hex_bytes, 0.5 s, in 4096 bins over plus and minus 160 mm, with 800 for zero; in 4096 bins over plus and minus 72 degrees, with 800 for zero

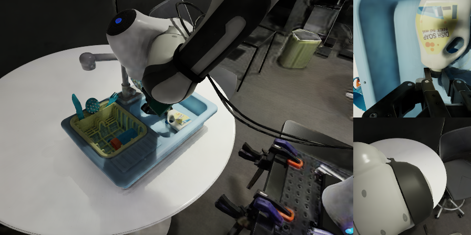R 16 482 523, 31 91 29, -67 42 -61, 18. Camera 547, 7 70 71, 99 -10 0

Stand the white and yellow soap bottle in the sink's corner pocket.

81A7556BD6CC8297E515C
